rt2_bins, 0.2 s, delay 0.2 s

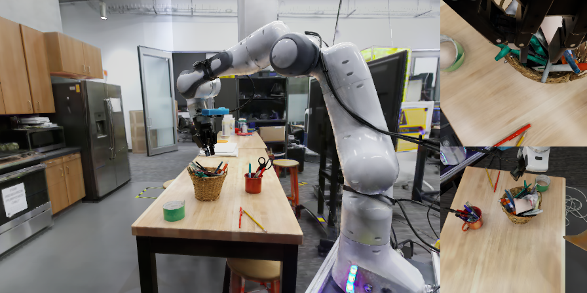R 570 -43 220, -31 -1 -95, 3 -100 0, 30. Camera -57 654 419, 62 -76 -18, -77 -63 -1

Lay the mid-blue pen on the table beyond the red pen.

0 128 120 125 128 129 128 169
